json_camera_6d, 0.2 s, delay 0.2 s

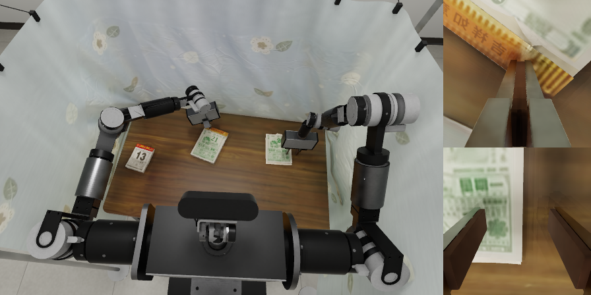R 340 24 1280, -1 45 89, 100 7 -2, 41. L -60 -108 1343, 20 41 89, -96 25 11, 0. Camera 1182, 1 -45 -89
{"right": {"position": [0.340, 0.024, 1.280], "rotation": [0.073, -0.889, 0.453, 0.997, 0.070, -0.024], "gripper": 0.041}, "left": {"position": [-0.060, -0.108, 1.343], "rotation": [0.181, 0.878, -0.442, -0.962, 0.251, 0.106], "gripper": 0.000}}

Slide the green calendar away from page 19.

{"right": {"position": [0.339, 0.016, 1.266], "rotation": [0.073, -0.888, 0.454, 0.997, 0.070, -0.025], "gripper": 0.057}, "left": {"position": [-0.083, -0.115, 1.347], "rotation": [0.181, 0.879, -0.441, -0.968, 0.237, 0.076], "gripper": 0.000}}
